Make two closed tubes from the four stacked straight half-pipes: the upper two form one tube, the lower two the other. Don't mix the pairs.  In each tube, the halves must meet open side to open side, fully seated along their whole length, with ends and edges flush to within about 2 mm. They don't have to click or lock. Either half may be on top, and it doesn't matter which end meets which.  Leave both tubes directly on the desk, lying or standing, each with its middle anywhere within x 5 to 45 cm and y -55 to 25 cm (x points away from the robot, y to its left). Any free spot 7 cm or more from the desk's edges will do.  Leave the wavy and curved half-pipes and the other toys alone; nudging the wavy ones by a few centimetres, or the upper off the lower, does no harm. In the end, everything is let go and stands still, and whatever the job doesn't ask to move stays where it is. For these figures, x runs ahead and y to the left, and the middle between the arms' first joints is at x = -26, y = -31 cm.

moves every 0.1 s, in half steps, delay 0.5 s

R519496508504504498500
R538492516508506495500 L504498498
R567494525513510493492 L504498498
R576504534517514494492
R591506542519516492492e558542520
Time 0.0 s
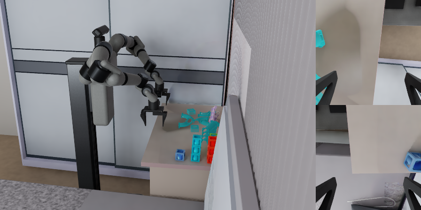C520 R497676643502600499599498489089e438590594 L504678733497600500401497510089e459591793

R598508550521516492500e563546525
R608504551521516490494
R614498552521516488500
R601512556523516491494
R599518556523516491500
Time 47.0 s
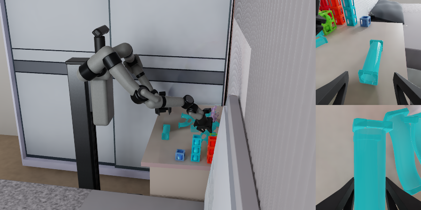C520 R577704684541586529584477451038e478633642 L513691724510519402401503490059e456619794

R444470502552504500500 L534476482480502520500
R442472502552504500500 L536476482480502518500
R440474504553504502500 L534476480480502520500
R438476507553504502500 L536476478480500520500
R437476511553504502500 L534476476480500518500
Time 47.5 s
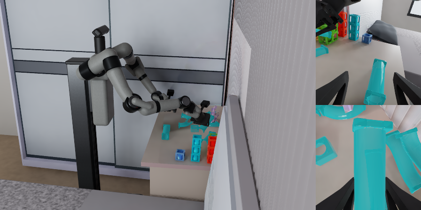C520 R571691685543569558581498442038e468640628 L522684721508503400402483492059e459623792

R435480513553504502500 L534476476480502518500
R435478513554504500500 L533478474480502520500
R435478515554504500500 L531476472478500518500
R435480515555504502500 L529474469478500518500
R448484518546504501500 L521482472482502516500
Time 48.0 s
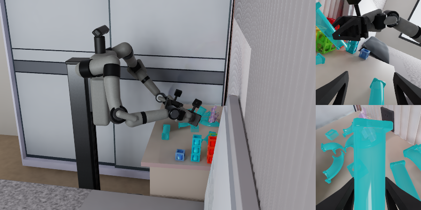C520 R558682686546535581579525444038e451652621 L530679716509487401407464496059e462628788

R458486519538504500500 L516484476485502514500
R476482519530502499500 L512486483489500509500
R486486518522502500500 L509488487493500507500
R495490511512500499500 L505492493
R499494506 L504494500
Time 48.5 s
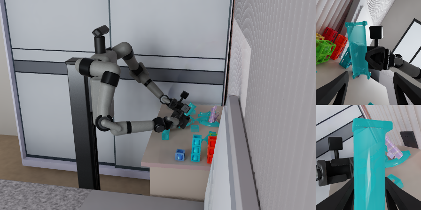C520 R542677689550495587577549458038e433663625 L537675709512472405415448504059e465632783

R498496502 L504496502
L504496502
R498496502 L504496502
R498496502 L504496500
L504496500
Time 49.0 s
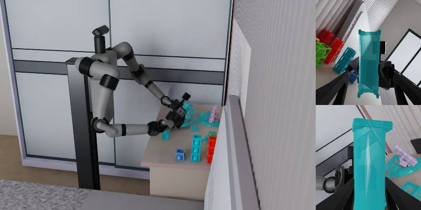C520 R538674693551479583577555467038e427667630 L539674706514466407419443509059e466634781

L502496500
hold
hold
hold
L509486487
L517472474498498498500
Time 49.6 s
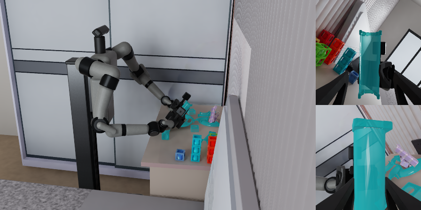C520 R538674693551479583577555467038e427667630 L539673706514466407419443509059e467634781

L523460453
L522458441498498496500
L512472446
L503488455500500498500
L497500468
L495502472
L491506477
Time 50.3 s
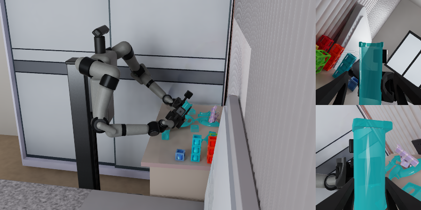C520 R538674693551479583577555467038e427667630 L543668700515465408418443508059e468634780

L492506483
L493506491500500500495
L493506493500500500495
L495506494502500500490
L495506494502500500490
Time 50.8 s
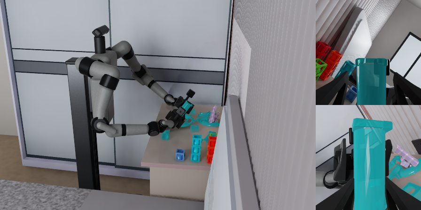C520 R538674693551479583577555467038e427667630 L545664692515464408417444508059e470634777

L493506495500500500490
L496504496500500500490
L498502496500500500490
L498502498500500500490
L498502498500500500495
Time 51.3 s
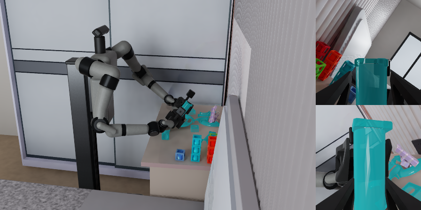C520 R538674693551479583577555467038e427667630 L545664691515464408417444508048e470635777

L498502498500500500495
R500500498500500500523 L498502498500500500495
R502500498500500500523 L498502498500500500505
R502502498500500500514
hold
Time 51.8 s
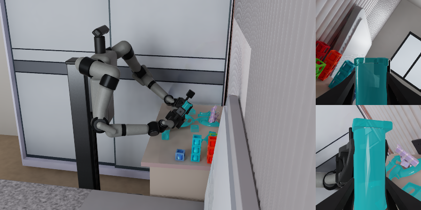C520 R538674693551478583577555467038e427667630 L544664691515464408417445508039e470635777

R497502470 L504498516
R490502443 L505498528
R498506444492500503500 L501508524510504495500
R503502470486498503500 L496516521519506492500
R515496472482496502500 L491526509531510487500
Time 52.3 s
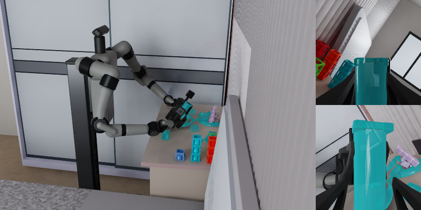C520 R538674693551478583577555468060e427667629 L544664690515464408417445508039e470635777

R526488461478496498500 L492532505538512484500
R537488448472496499500 L488546497546514483500
R537492448468494501500 L487550495550514481500
R535498450466494502500 L491548495550514481500
R533500454466494502500 L494548497550514481500
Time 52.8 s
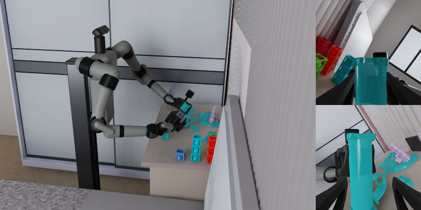C520 R537675684551483584576555466060e426665624 L543666692511471405415448506039e471633778

R528502465468494503500 L493548495550514479500
R527502469468494501500 L493546493550514479500
R520502478468494501500 L493544489550516479500
R514504484468494503500 L492540485550516479500
R514504484468496503500 L496538484548516479500
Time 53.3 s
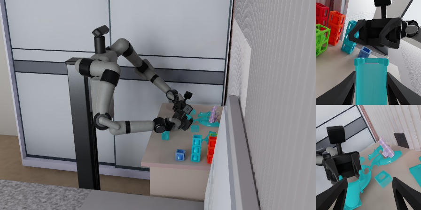C520 R545673673547503588578547458060e434657615 L538679689496511401407462500039e475625778

R516502482468496501500 L496540484548516479500
R516502482468496499500 L498542486548516479500
R516504482466496502500 L498542486548516479500
R518504480466496502500 L503534488542514481500
R520502480468496501500 L505528491535512484500
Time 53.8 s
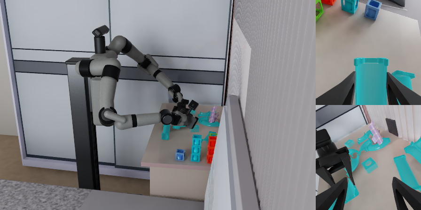C520 R550673667541528587579535451060e443647609 L534695688490559420402482500039e480616773

R520502482468498501500 L508520497525506489500
R518502484468496501500 L506516503519504492500
R520502484468496499500 L507516505512502495500
R520500484468496499500 L509520505
R519500490470496501500 L507518507
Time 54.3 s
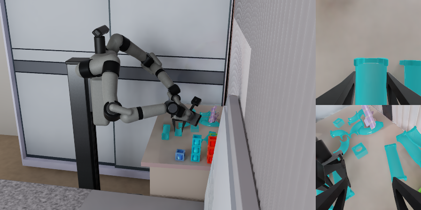C520 R553674665536551578582523447060e450639607 L532706684493586450401497510039e486613764

R519500492470496501500 L503512506
R521500492470496501500 L504506504500498500521
R519500494470494501500 L507504505500498500521
R526502495474496501500 L505504506502498500513
R530506497478498498500 L504500504
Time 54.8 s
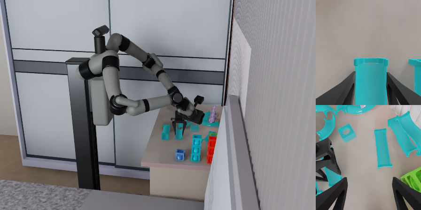C520 R556677662532569564584511446060e456631607 L533710684495590458401500512039e488613759

R533516505482498500500 L507482505
R534524512488498501500 L507464511
R535530522494498499500 L506460521490498497500
R533536531 L508468539481494496500
R526542539 L509474563469490493500
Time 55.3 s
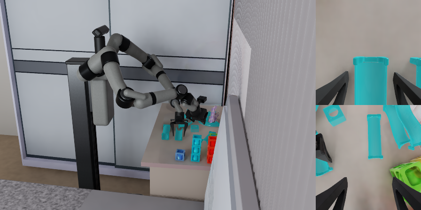C520 R561679661529584546586499449060e465625612 L533711685495591458401499511059e487613760

R523544542 L502476578463490494500
R521544542 L500478595455488493500
R514548541 L499482603451488491500
R512544533 L493490607451488491500
R511536527 L493496607451488491500
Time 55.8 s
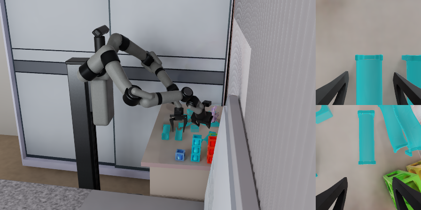C520 R568688665527587542586497449060e472626621 L532704687497586449401503512059e485611766

R512524515 L492502595459490494500
R511518509 L488506578466494498500
R509516505 L491504551476496499500
R508516503 L496502539484496498500
R506510501 L498500520492498499500
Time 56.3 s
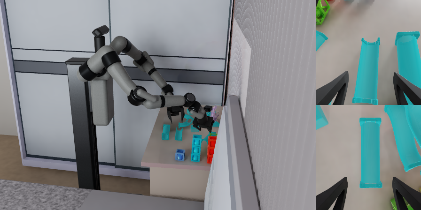C520 R571699675527587542587497450060e476630632 L531697706508554416401516501059e472614783

R504504498 L501500510
R504502496 L505500506
R504502496 L505500508
R504500496 L505498508
R503502494 L505498506
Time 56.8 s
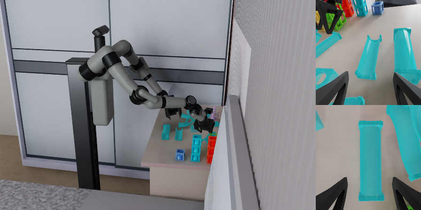C520 R573703678527587542587497450060e478631637 L529697720514530406402519492059e466623787

R502502496 L502498504
L502498504
hold
hold
hold
hold
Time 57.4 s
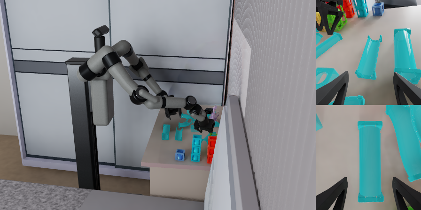C520 R573703678528587541587496450060e478631638 L529696720514530406402519492059e466624787

R502514504494500503500
R507530509491500507500
R508526517491498507500
R506514519492496505500
R508500517
R505500512
R505502506
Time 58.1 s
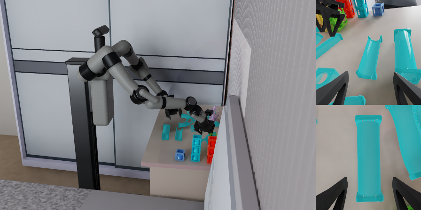C520 R573707677526588538586496449060e479630640 L530696721514530406402519492059e466624787

R500504502
R501498506
R501496506
R500496504
R500496504
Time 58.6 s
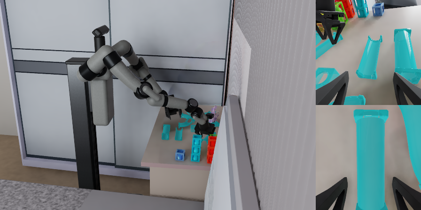C520 R574712678524591534586496450060e483628649 L530696721514530406402519492059e465623787

R500496502
R500496502
R500496502
R502496502
hold
R502502502
R502506500
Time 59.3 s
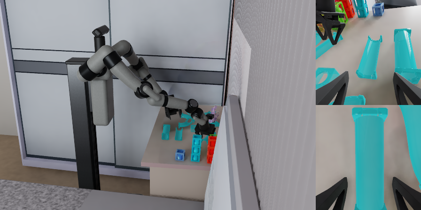C520 R574712679524591534587496450060e483628650 L530696721514530406402519492059e465623787

R500508500500500500495
R498508502500500500495
R498506502500500500490
R498506500500500500490
R498506498500500500490
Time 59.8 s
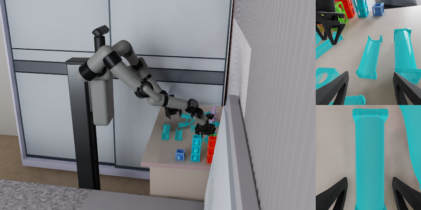C520 R574712678524591535587496450060e483628650 L530696721514530406402519492059e465623787

R496508498500500502490
R496506498500500502490
R496506500500500502490
R496506500500500500493
R494506503500500502495
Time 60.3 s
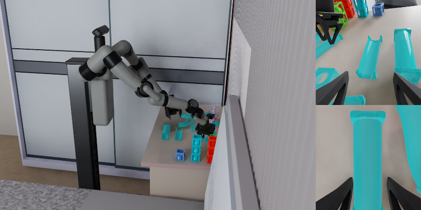C520 R575712679524591535587495451042e484627651 L530696721514530406402519492059e465623787

R496504500500500502495
R496500498500500502505
R496494500
R498480502
R504470496
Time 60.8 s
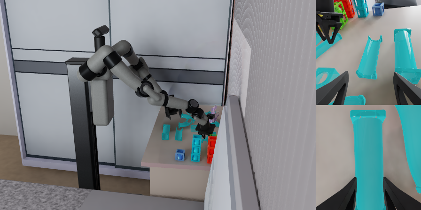C520 R575712679525591534587495451035e484627651 L530696721514530406402519492059e465623787

R501454492498496498500
R495442494498490496500
R470430503499480494500
R446434504500476496500
R416454507498472498500
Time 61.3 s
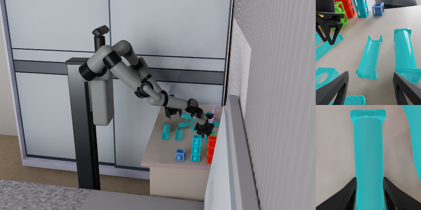C520 R573712680522591536588498452035e482627647 L530696721514530406402519492059e465623787

R402464509496470498500
R393478518498474498500
R396486521498478498500
R415504515498486498500
R429516512500490498500
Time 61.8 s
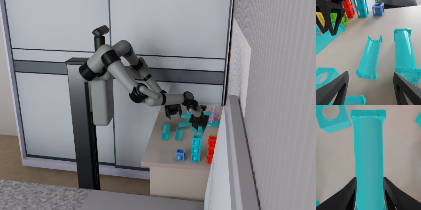C520 R563700684517590540594497467035e477627633 L530696721514530406402519492059e465623787

R464524504
R486530502
R504522500
R506512501
R508502503
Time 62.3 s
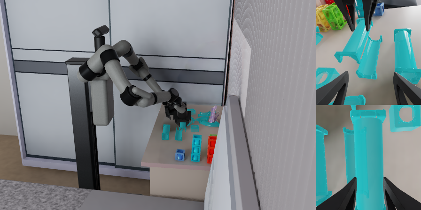C520 R537698690508591541599496488035e469625619 L530696721514530406402519492059e465623787

R508496501
R508494499
R508494499
R508494501
R508494501
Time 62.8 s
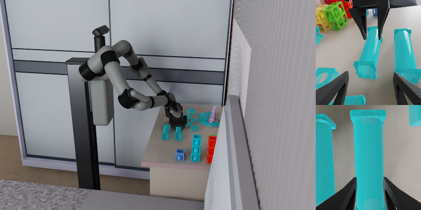C520 R533705691507591542599498488035e466628618 L530696721514530406402519492059e465623787

R506494499
R504496502
R502496500
R502498500
hold
R500502500
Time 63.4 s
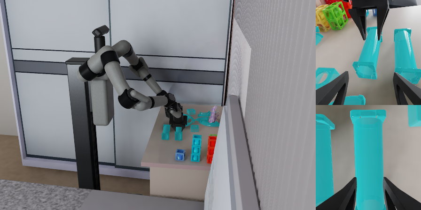C520 R533705690507591541599497488035e466628618 L530696721514530406402519492059e465623787

R500506500
R500510500
R502512500
R498512500
R496508500
R498504500
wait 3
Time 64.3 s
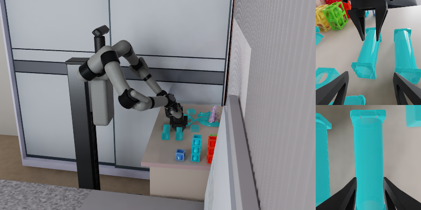C520 R534705690508591541599496488035e467629618 L530696721514530406402519492059e465623787

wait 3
R498506498500500500490
R498510496
R497510494
R495512492
R493514493
R493514493
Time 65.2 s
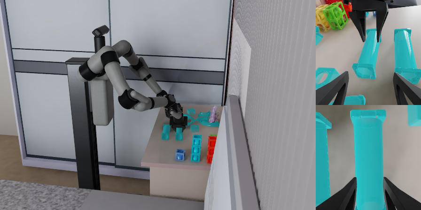C520 R534706691508591541599496488035e466629618 L530696721514530406402519492059e465623787

R491516491
R489520489
R489520489
R491518489
R489518489
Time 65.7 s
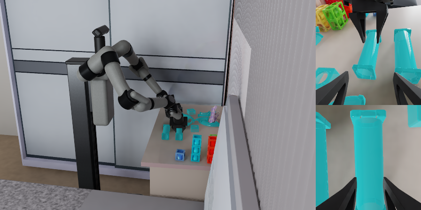C520 R534707691509590542599495489034e466629618 L530696721514530406402519492059e465623787

R489518489
R491518489
R489518489
R489518489
R489518489
R489518489
R489518489
R489518489
R489518489
R489518489
R489520489
R489520489
R489520489
R489520489
R489520489
R489520487
R489518489
R489518489
R489518489
R489518489
R489518489
R489518489
R489518489
R489518489
R489518489
R495508494496502504505
R502498502
R502498498498502504515
R500498496498502502514
R500496516502500504505
R502492540506498503500
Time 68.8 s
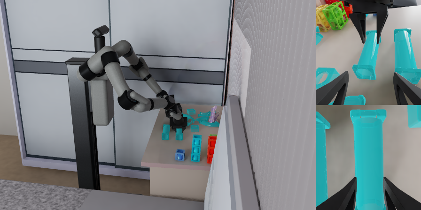C520 R534707691510590543599495489034e466630618 L530696721514530406402519492059e465623787

R503494566509496505500
R504496576511496505500
R503498564510498503500
R501500544508498503500
R502502520502500502495
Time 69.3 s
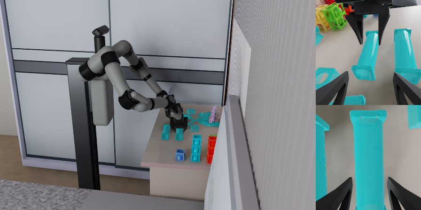C520 R534707693508590543599496489045e467630620 L530696721514530406402519492059e465623787

R500502504500500502495
R500500498500500502490
R498500498500500502490
R498500498500500502490
R498500498500500502495
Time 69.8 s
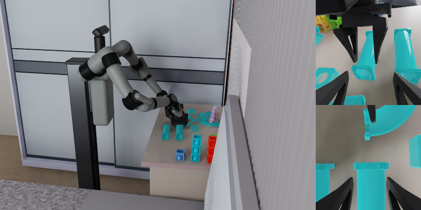C520 R535707707505587549600499491043e470634628 L530696721514530406402519492059e465623787

R500500498500500502495
R500500498500500500495
R500500498500500500505
hold
hold
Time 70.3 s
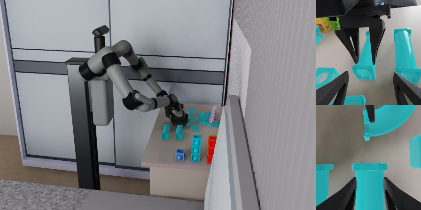C520 R535707707505587549600500491035e470634628 L530696721514530406402519492059e465623787

R498504498500500500490
R496508496
R496508498
R494512497
R493514495
R495514492
R493518493
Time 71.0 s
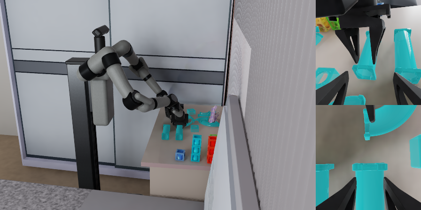C520 R535707707504587550600500491035e470634628 L530696721514530406402519492059e465623787

R491520489
R491520489
R493520489
R491520491
R491520491
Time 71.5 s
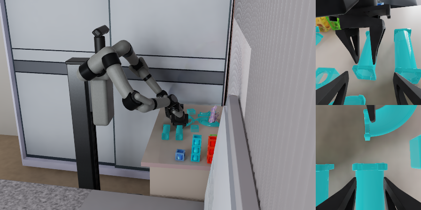C520 R535707707505586550600500492035e470634628 L530696721514530406402519492059e465623787

R491520491
R491520491
R491520491
R491520491
R491520491
R493520491
R491520491
R491520489
R491520491
R491520489
R491522489
R491522489
R491522489
R491522489
R491522489
R491522489
R491522489
R491522489
R491522489
R491522489
R491520489
R491520489
R491520489
R491520489
R491520489
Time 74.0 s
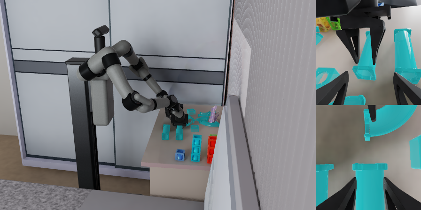C520 R535707707505586551600499492035e470635628 L530696721514530406402519492059e465623787

R491520489
R491520489
R491520489
R491520489
R491520489
R495508494
R500498500
R500498502498502502520
R500502496496502502520
R500502496498500500514
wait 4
R500498498500500500507
